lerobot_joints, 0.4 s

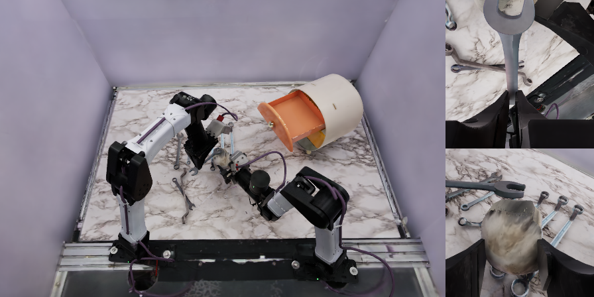R joints 49 112 33 79 4 -11, 321 39 93, 71 71 0, 69 -70 18, 54. L joints -27 112 104 -84 16 13, 276 123 143, -14 -22 -97, -62 -74 26, 10. Camera -150 -16 954, 52 7 -85, 9 -100 -3
{"right_j1.pos": 48.9, "right_j2.pos": 111.9, "right_j3.pos": 33.3, "right_j4.pos": 78.8, "right_j5.pos": 4.1, "right_j6.pos": -11.4, "right_grip.pos": 59, "left_j1.pos": -27.1, "left_j2.pos": 111.9, "left_j3.pos": 103.9, "left_j4.pos": -83.5, "left_j5.pos": 15.7, "left_j6.pos": 12.6, "left_grip.pos": 11}

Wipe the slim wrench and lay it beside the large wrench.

{"right_j1.pos": 47.3, "right_j2.pos": 110.1, "right_j3.pos": 30.2, "right_j4.pos": 79.6, "right_j5.pos": 2.4, "right_j6.pos": -11.2, "right_grip.pos": 54, "left_j1.pos": -24.7, "left_j2.pos": 111.0, "left_j3.pos": 101.5, "left_j4.pos": -80.8, "left_j5.pos": 14.4, "left_j6.pos": 11.0, "left_grip.pos": 0}
